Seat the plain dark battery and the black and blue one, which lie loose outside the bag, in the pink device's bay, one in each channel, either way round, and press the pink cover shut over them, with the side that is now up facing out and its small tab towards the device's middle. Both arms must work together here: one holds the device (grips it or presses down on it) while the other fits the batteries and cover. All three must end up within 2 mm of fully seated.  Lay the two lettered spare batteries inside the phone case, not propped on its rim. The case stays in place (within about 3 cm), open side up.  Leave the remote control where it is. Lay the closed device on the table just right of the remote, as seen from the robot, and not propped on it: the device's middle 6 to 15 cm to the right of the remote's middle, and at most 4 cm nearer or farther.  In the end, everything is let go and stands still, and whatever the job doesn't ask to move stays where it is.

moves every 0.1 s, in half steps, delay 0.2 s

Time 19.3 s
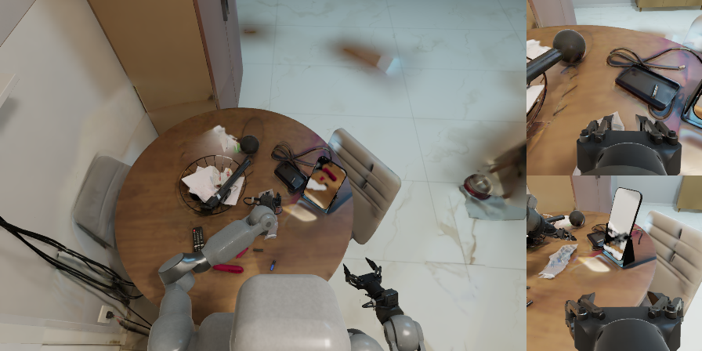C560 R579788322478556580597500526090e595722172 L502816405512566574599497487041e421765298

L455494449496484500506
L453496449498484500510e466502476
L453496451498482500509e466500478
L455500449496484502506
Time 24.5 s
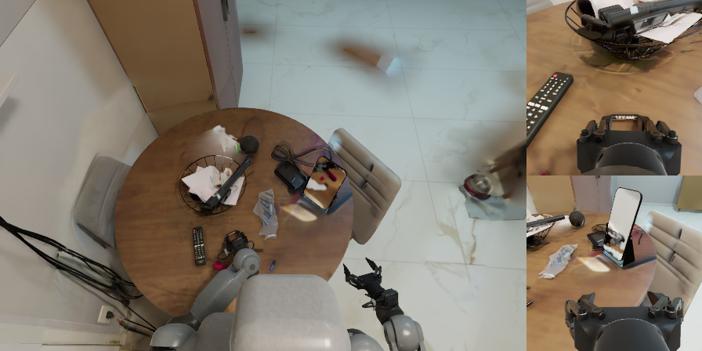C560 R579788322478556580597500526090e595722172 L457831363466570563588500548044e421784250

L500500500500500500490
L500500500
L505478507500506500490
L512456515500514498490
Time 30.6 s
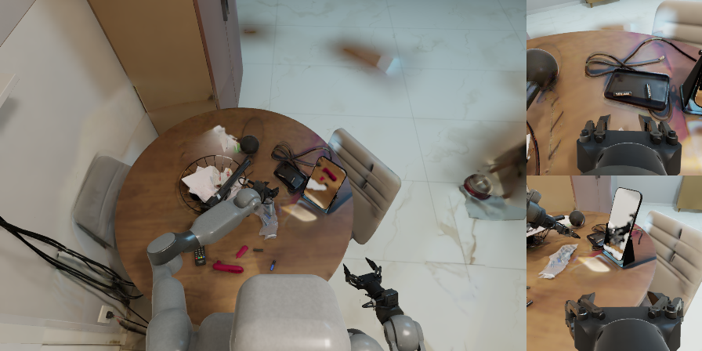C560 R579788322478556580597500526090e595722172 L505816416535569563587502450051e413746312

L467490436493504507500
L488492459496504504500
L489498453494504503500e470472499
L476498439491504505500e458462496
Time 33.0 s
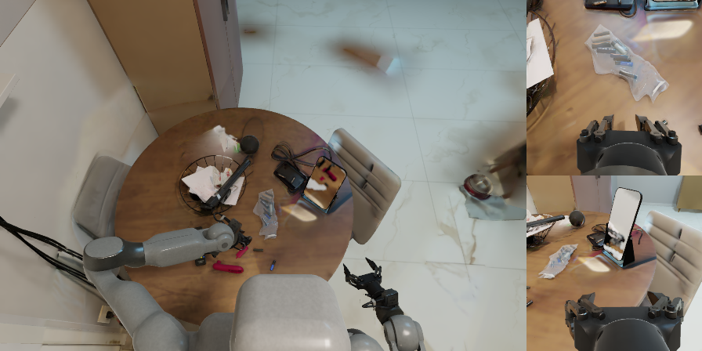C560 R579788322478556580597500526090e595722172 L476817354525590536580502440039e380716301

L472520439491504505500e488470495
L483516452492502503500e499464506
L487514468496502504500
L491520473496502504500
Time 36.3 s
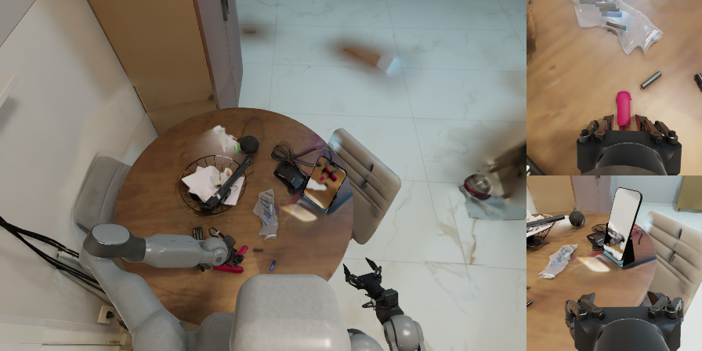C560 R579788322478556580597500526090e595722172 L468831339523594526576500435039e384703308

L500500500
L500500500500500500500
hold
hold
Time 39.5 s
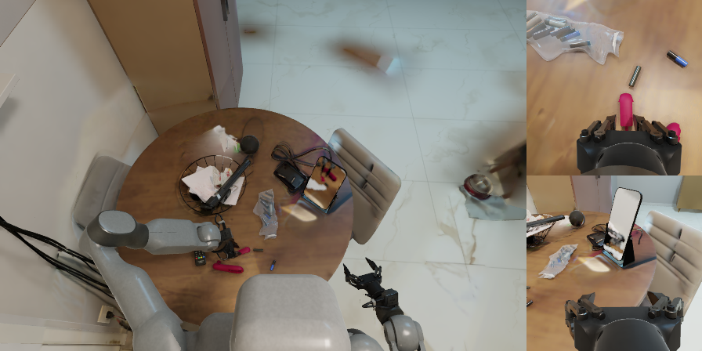C560 R579788322478556580597500526090e595722172 L468826341533593512535500406031e391689312

L502498496
hold
hold
hold
hold
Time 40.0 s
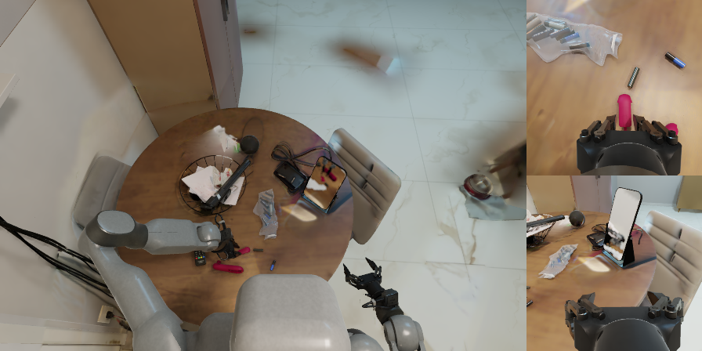C560 R579788322478556580597500526090e595722172 L468826341533594512535499406031e390688312

hold
L494488495498508498500
L487476491495514493500
L470472481491522487511
L455474471490528485511
L443482468492526485518
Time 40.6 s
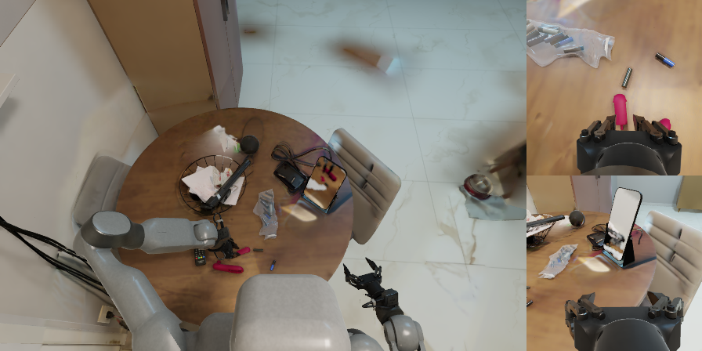C560 R579788322478556580597500526090e595722172 L466821336542591501521492402037e387685308

L447486470492526485512
L464496482495514491507
L469498491497512492500e478512480
L470496479495516489500e476516477
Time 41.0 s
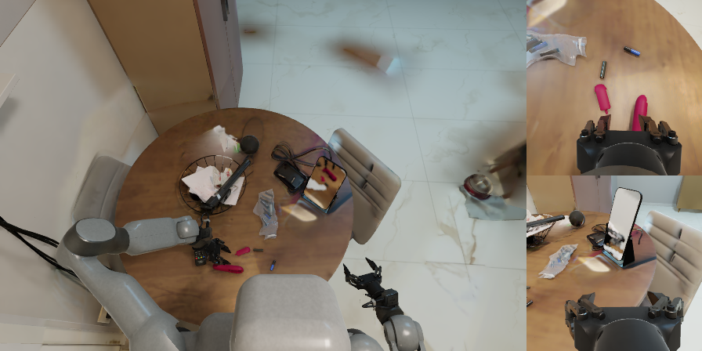C560 R579788322478556580597500526090e595722172 L457818330550586489503485401051e381684302

L467500484495512489500
L477500488497510492500
L477506490498508496500
L481506490498508496500
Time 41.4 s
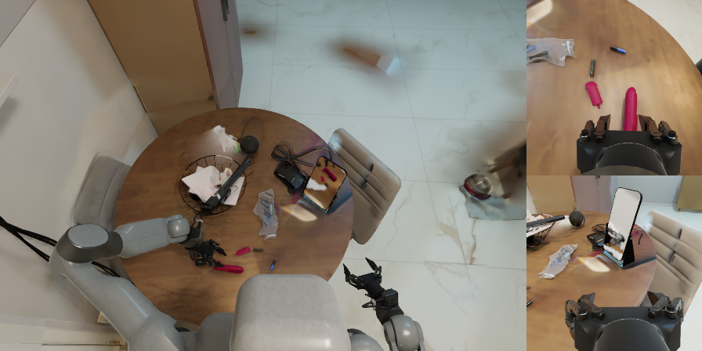C560 R579788322478556580597500526090e595722172 L453817327554582482494483402051e379685299

L483506490496508496500
L485506492496506496500
L487506493498504496500
L487506493498504498500
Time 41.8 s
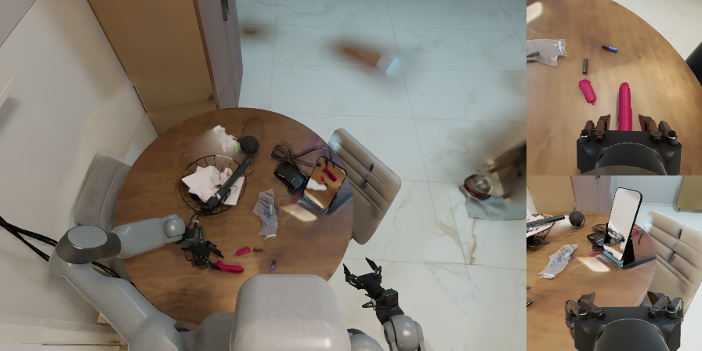C560 R579788322478556580597500526090e595722172 L451818325556580478488482402051e378686299

L485506490498506498500
L487506495498506498500
L490506497
L496504500
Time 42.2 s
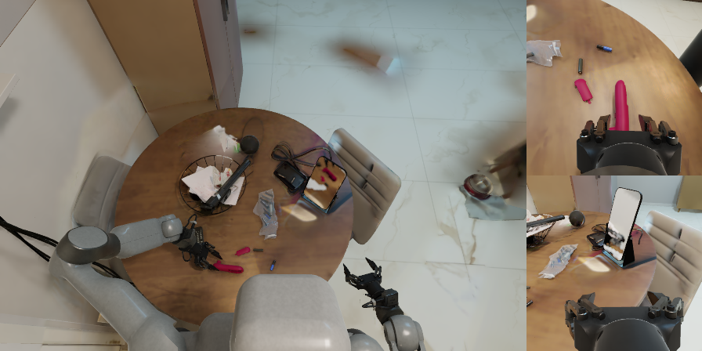C560 R579788322478556580597500526090e595722172 L449818323558578475484481403051e377687299

hold
Le494504495
Le494504495
hold
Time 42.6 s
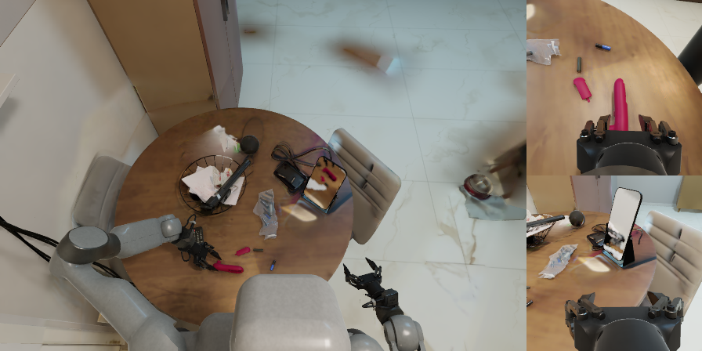C560 R579788322478556580597500526090e595722172 L448819323557578474483481403051e377688299

hold
hold
L502510500
L504520502500498498500
L508528499
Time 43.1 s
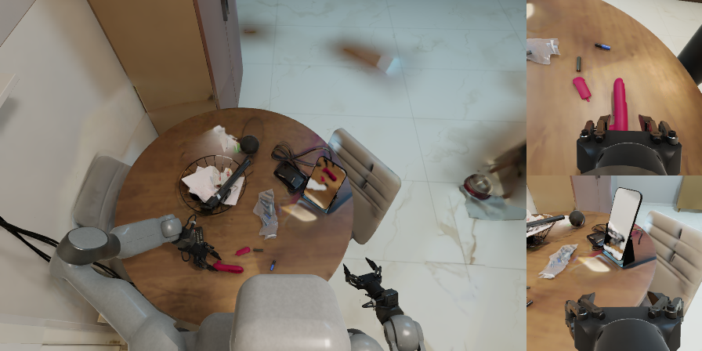C560 R579788322478556580597500526090e595722172 L448819323557578475484481403051e377689299

L510528497
L511524495
L508518499
L504510500
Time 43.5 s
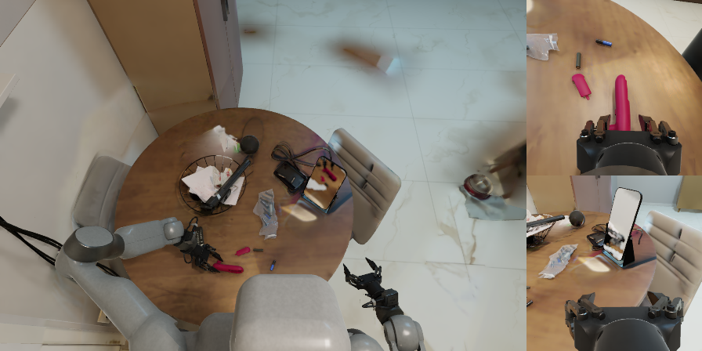C560 R579788322478556580597500526090e595722172 L450825323558578475484481403051e378692301

L504508500e496510498
L506510499e496512498
L504510496
L504510498
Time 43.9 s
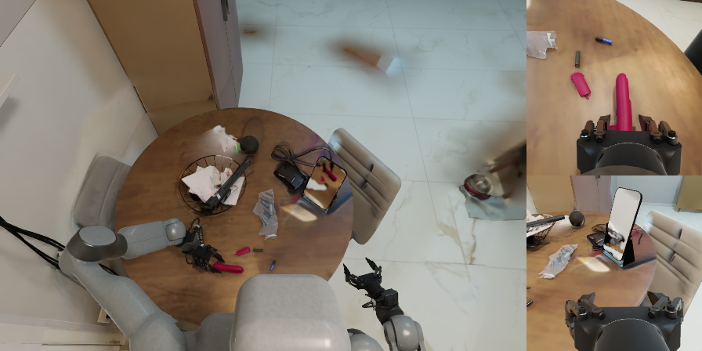C560 R579788322478556580597500526090e595722172 L451827322558577475484481403051e379694302

L504512500
L506510499
L504504500500500500460
L502500500500500500460
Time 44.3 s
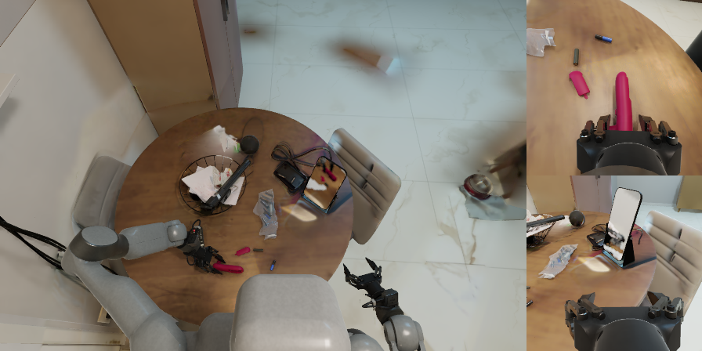C560 R579788322478556580597500526090e595722172 L451829322558578475484481403051e379696302

L502500500502500500461
L500500500500500500475
L500500500500500500475
L500500500500500500475
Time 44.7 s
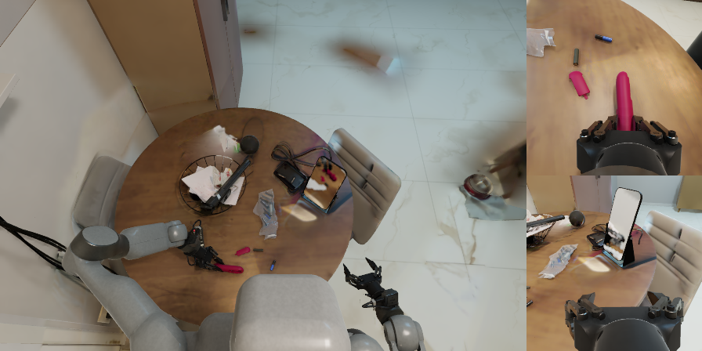C560 R579788322478556580597500526090e596722173 L452829322558578475484481403027e379696302

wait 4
R500512504494496495500 L502494498494492499490
R501522506491490491500 L502488498490486499490
R493532513488484485488 L506482497484480496490
R484542516482480480488 L511476495480474496490
R472540519482476482476e603486587 L513480493478472498490
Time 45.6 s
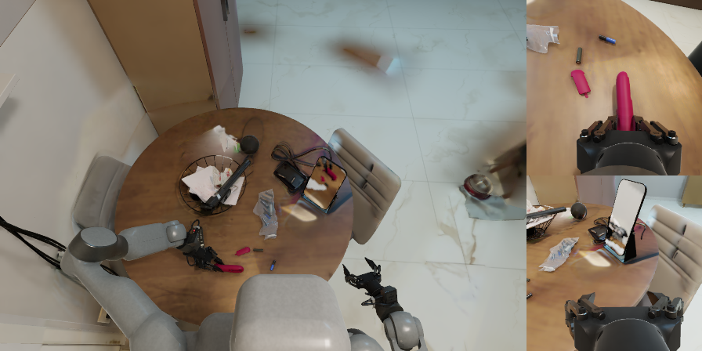C560 R579794323478565573594495533084e605721180 L453826321562574476496472404027e378696301

R468536521484474482482e606474602 L517482490476472495490
R462540514480472482473 L521486488476474495490e486518482
R460538514480472482482 L520490484474474495490e486520482
R462532520484472484473e584464636 L524490486475474493490
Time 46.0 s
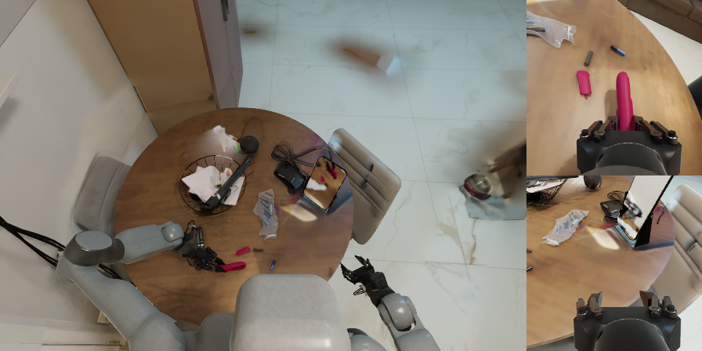C560 R575801325476576560588490547058e620719196 L455823320568570477513458410027e376697298

R460532518483472486481e580448651 L522492486474476495490
R461538512480468484481 L520494486474476495490
R459536510480468484490 L521496488472476495490
R460530516483470486494 L520500486472476497490
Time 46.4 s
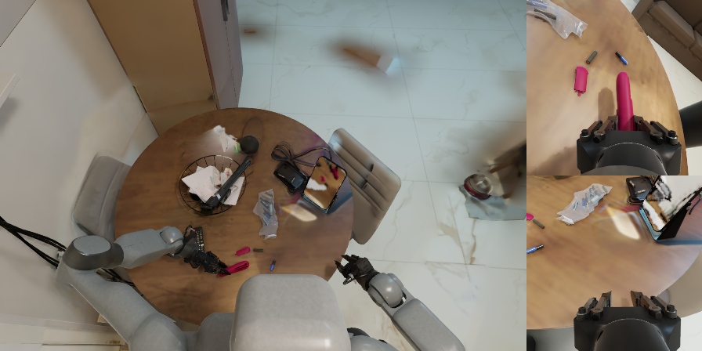C560 R566809328474587543575490566028e635710227 L461821316576561478528439426027e374702296

R460530516481468486500 L521500488472476497490e493526489
R460530514481468488500 L522500486472478495490e495530489
R460528516483468488500 L522502486473478493490
R461526508483470490500 L519506490470478495490
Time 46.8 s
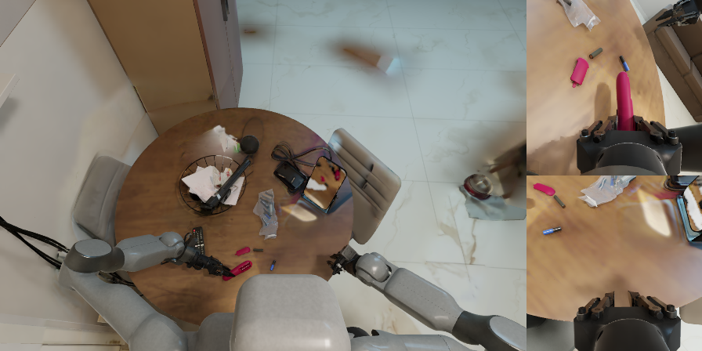C560 R559815330474593527561494579024e637701255 L465821314580555479536426444027e374705295

R461522506485470490500 L519508488468480495490
R449504509491476493500 L517508490474484495490
R434488511497482494500e441450604 L513510493480488498490
R428482512501484494500e435446600 L513508495480488498490
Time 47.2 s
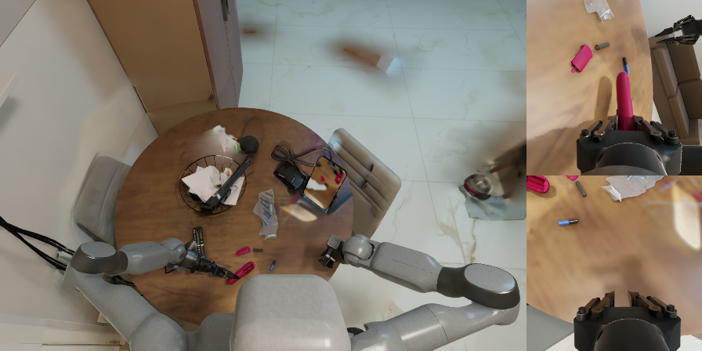C560 R550818332475596513546500589024e630690281 L469822311585548480540415467027e374710295

R459486510500488496500 L508504499488492497490e500518496
R455494509500488498500 L502508498490494497490e500520496
R440496512500488496500e432466575 L502510500486492497490
R424496512500486496500e410458587 L504514498482490498490
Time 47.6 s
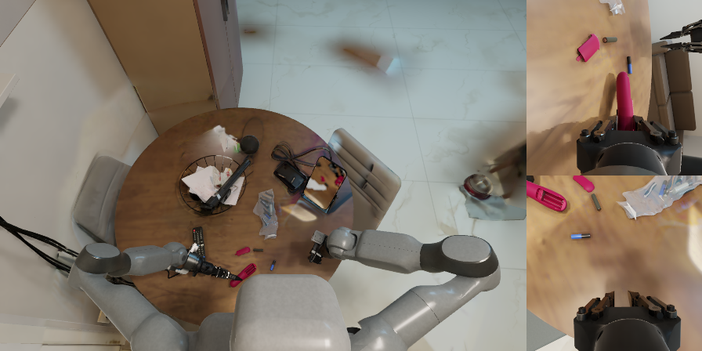C560 R540816334477597510539499592024e620683297 L471824310588544481540411479027e375714296

R453498509500488496500 L504508500488494499490
R453502511500488496500 L500506502
R438504512498488496500e417474560 L498504504
R424504512500484496500e396468565 L498504504
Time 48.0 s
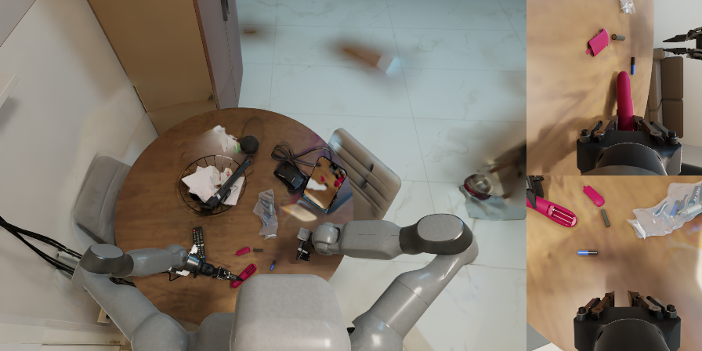C560 R528815336478597508532499595024e607678309 L472825310589541480539409488027e376716296

R453502511502488496500 L498504504
R453504509500488496500 L498504504
R438508512498488498500e409480541 L498504502
R424508512498486498500e389476542 L498504502
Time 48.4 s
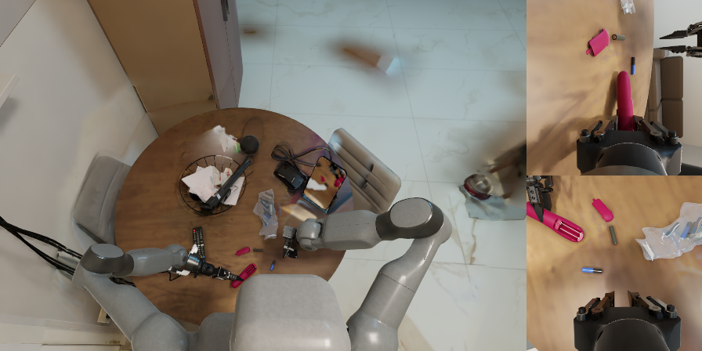C560 R517816338480598506525499597024e591674318 L472825310589541480539409488027e376717296

R457506509503488494500 L498504502
R453510509502488496500
R441516510498488498500e425504524 Le505492509
R435518509498488498500e421506524 Le507492511
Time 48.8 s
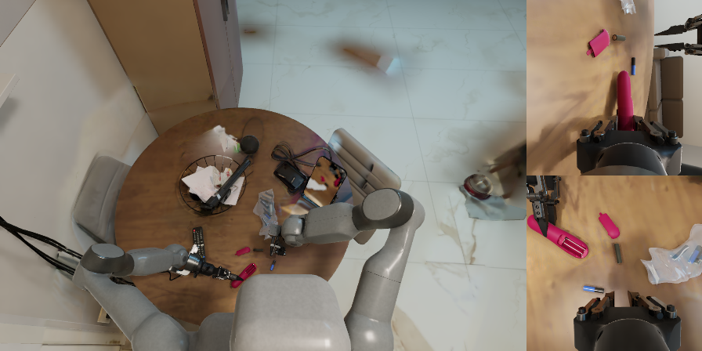C560 R505818340481598505517499599024e576672324 L472825310589541480539409488027e377716297

R451514509500490498500 L496502500
R464518502498492498500
R474522503500492498500
R478522502500494498500
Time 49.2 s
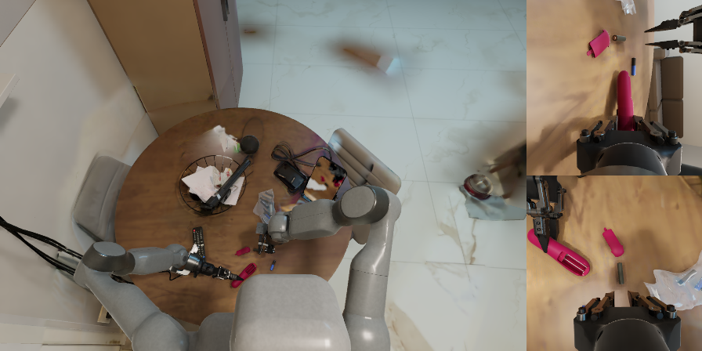C560 R495821341482598502510500599024e565674328 L472825310589541481539409488027e377716298

R482518500498496500500
R484514500500496500500
R488512501
R488510499500496500500
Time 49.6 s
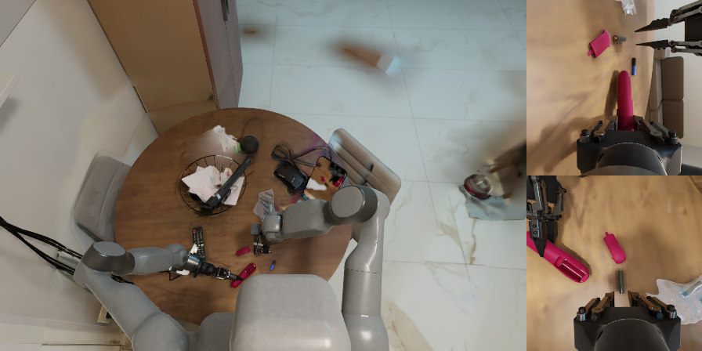C560 R491824342482598502507499600024e561677329 L472825310589541481540409488027e377716298

R488508501
R490508501
R490510501498498500500e500518504
R492508501e504518504
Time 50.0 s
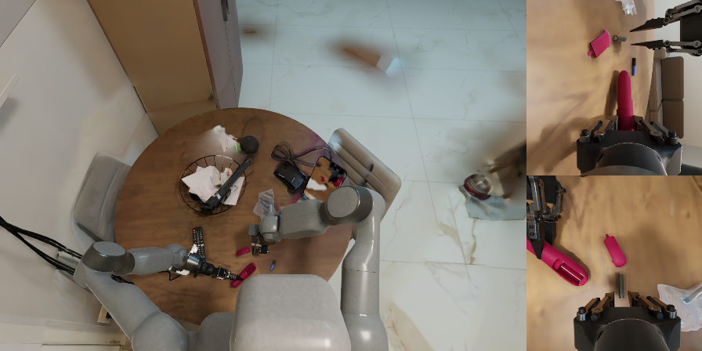C560 R490826342483598502505499600024e559679330 L472825310589541481540409488027e377716298

R494504499
hold
hold
hold
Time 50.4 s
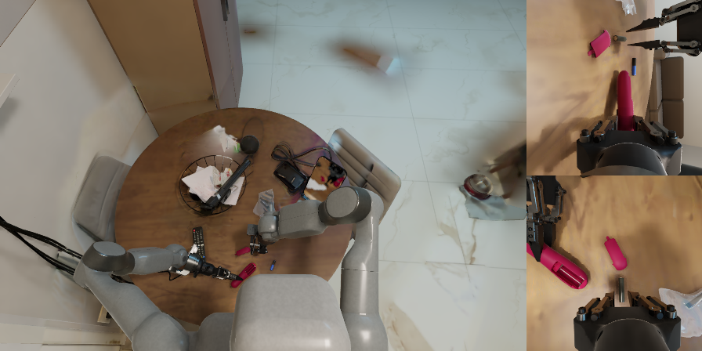C560 R488827342482598501504500600024e559681330 L472825310589541481540409488027e377716298

hold
R496502502
R492504503
R488506503
R486506501
R488504499
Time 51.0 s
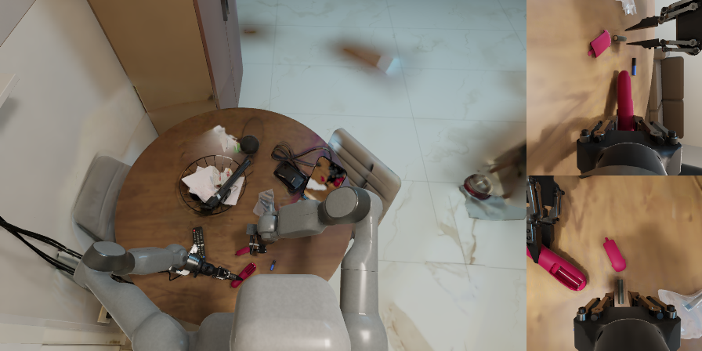C560 R487828343483598501505500600024e558682331 L472825310589541481540409488027e377716298

R490506499
R496506500e512520503 Le498500498
R496508500
R492510499
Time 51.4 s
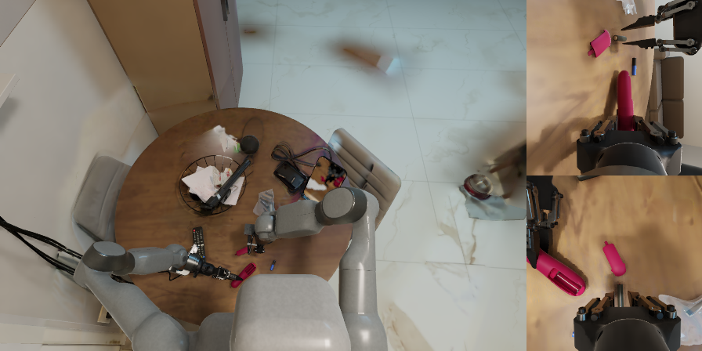C560 R486828343483599501504500600024e557684331 L472825310589541481540409488027e377716298

R496508500e506516503 Le500500500
R496506500
R496508500
R498508500
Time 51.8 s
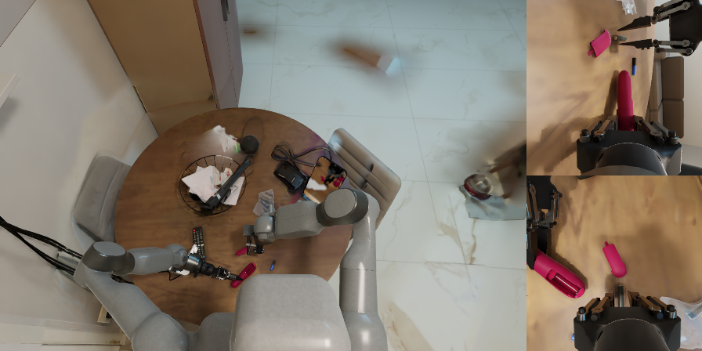C560 R485830343483598501504500600024e559687332 L472825310589541481540409488027e377716298

R498506500e504510500 Le500500500
R498506500
R500508500
R502510498
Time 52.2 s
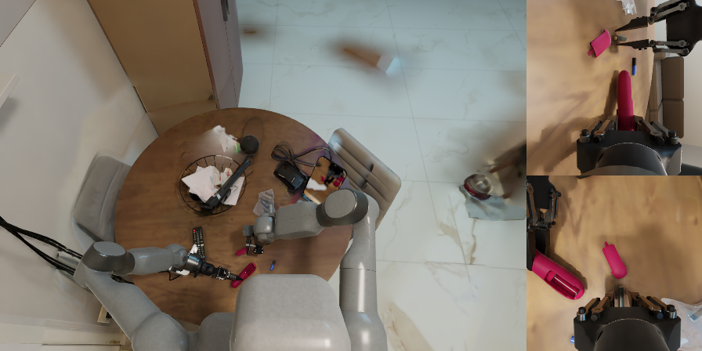C560 R484831343483598501505500600024e559688332 L472825310589541481540409488027e377716298

R500500500
hold
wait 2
R500502500500500500477
R500504500500500500477
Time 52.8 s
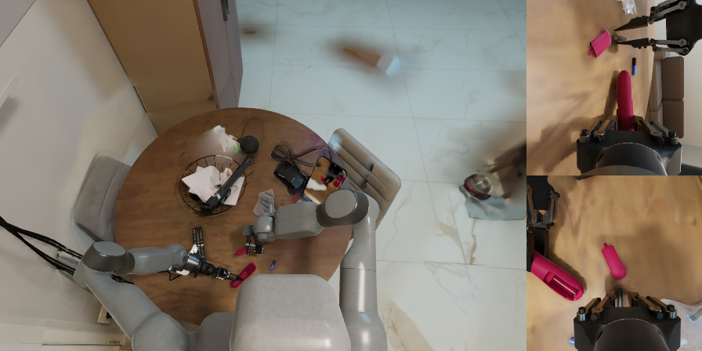C560 R484831343482598501505500600023e559689332 L472825310589541481540409488027e377716298

R500504500500500500487
R500502500500500500491
R500502498500500500491
R500502498500500500491
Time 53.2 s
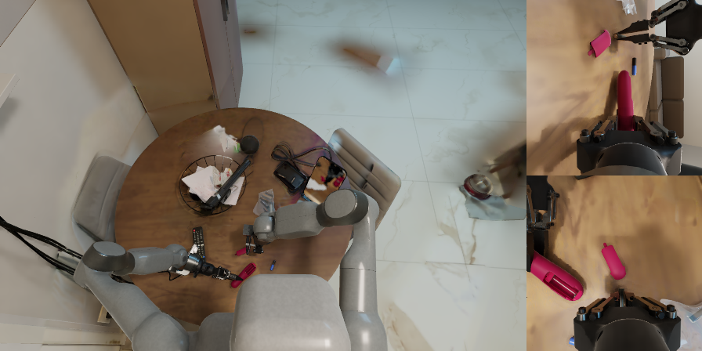C560 R484831343482598501505500600009e560688332 L472825310589541481540409488027e377716298

R500494498500494504491
R500486496497486510491
R503476494497480514491
R503470494498476518491
R504470484498474520491
R506474481498474520491
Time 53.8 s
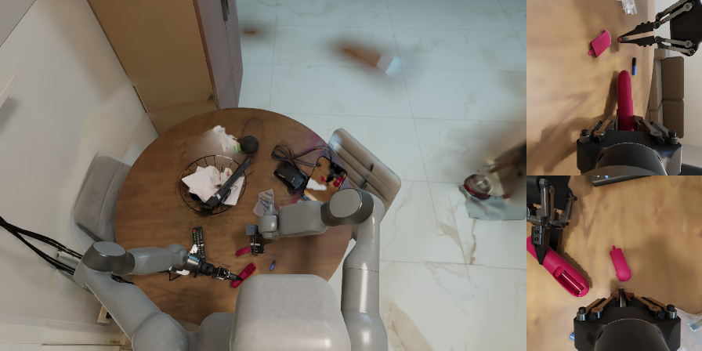C560 R483827341473596495489502599009e564686331 L472825310589541481540409488027e377716298

R505478476500474520491e560506488
R505480474500474522491e562514488
R497482468497476524491
R503486470502478522491
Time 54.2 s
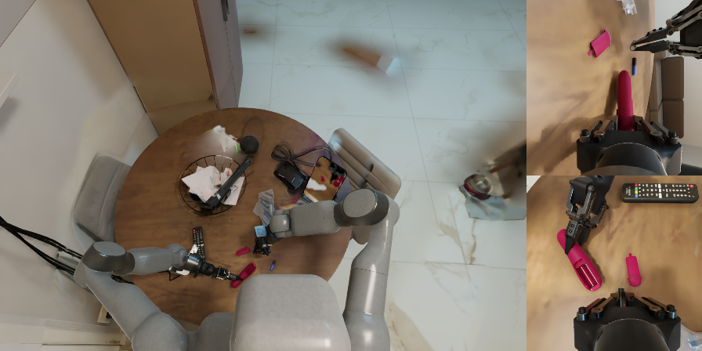C560 R483823336460591487468499595009e573685329 L472825310589541481540409488027e377716298

R502490466502476522491
R504492464502476522491
R504494466503478525491e541524488
R503496468503480525491e539528488
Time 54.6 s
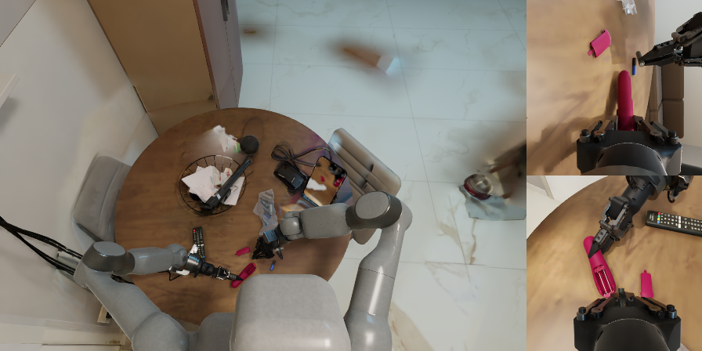C560 R482820329448583480452491587009e580687327 L472825310589541481540409488027e377716298

R502498480501490514491
R502500484501492512491
R498496482502488516491
R504500482503490512491
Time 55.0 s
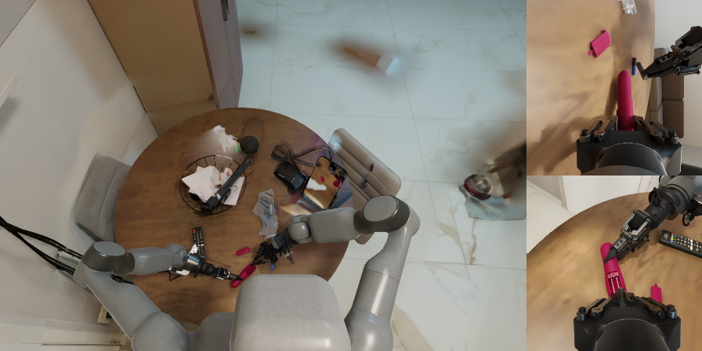C560 R482819324440576475444482580009e586691325 L472825310589541481540409488027e377716298

R503500490503492508491
R499500490501492510491
R499502490503494510491
R501506490503494510491
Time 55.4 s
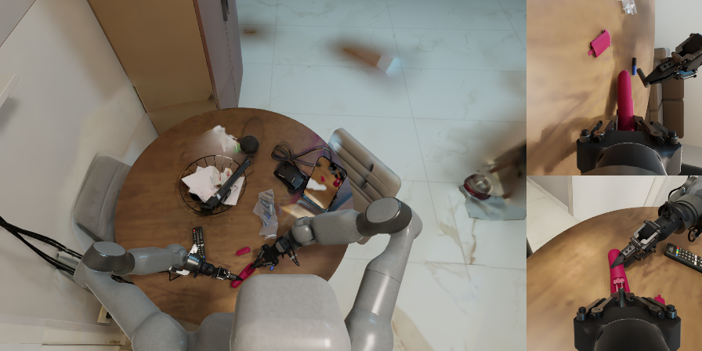C560 R482819321436571471439476576009e588694325 L472825310589541481540409488027e377716298

R499504486501492512491
R501504492501496508491
hold
hold
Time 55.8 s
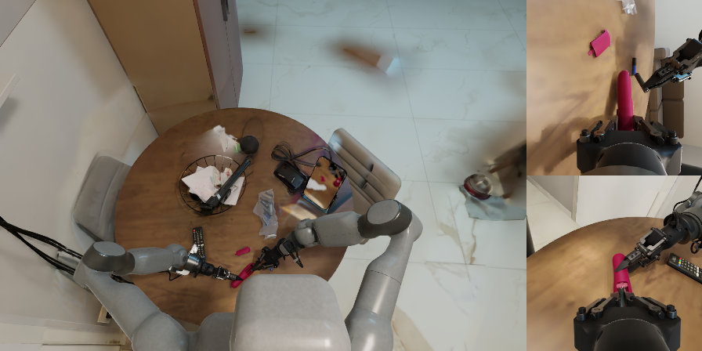C560 R482820319432567470438470572009e589697324 L472825310589541481540409488027e377716298

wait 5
R490506495504494496491
R481514492509488493491
R481508492506492497491
R486506497
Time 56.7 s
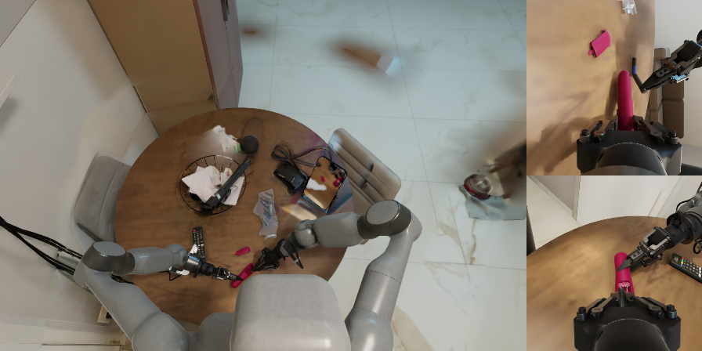C560 R481822317435569469435469569009e588697325 L472825310589541481540409488027e377716298

R492512497
R492514499
R494514501
R500512504
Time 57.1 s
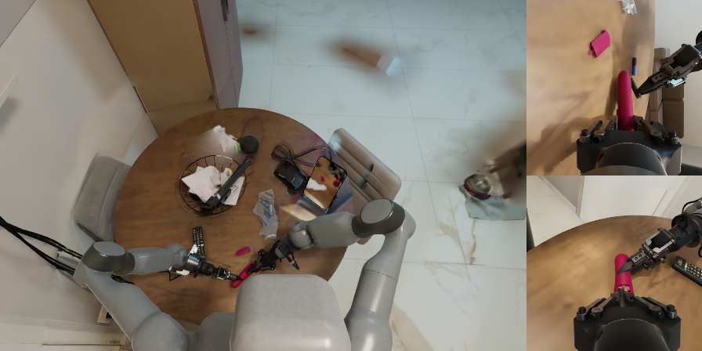C560 R479823317435570469434469568009e585698326 L472825310589541481540409488027e377716298

R501508506
R503506506
R505506507
R504504502500498500514
